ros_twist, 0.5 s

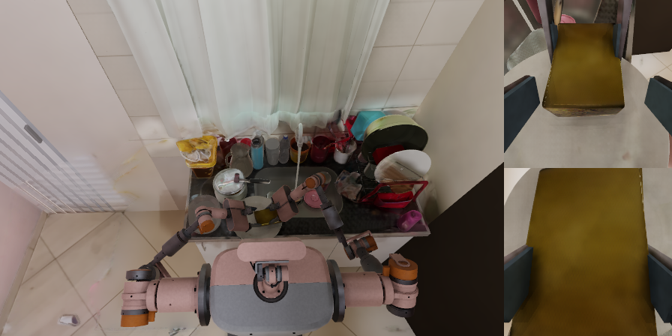R 414 -33 195, -14 60 -79, 97 24 1, 64. L 393 31 230, 18 -75 -64, -97 -23 -1, 77. Camera -173 28 1504, 55 1 -84, -2 -100 -3

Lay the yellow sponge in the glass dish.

right_twist: {linear: {x: 0.000, y: 0.000, z: 0.000}, angular: {x: 0.00, y: 0.00, z: 0.00}}
right_gripper: {position: 0.043}
left_twist: {linear: {x: 0.017, y: -0.031, z: -0.062}, angular: {x: 0.00, y: 0.01, z: -0.03}}
left_gripper: {position: 0.073}
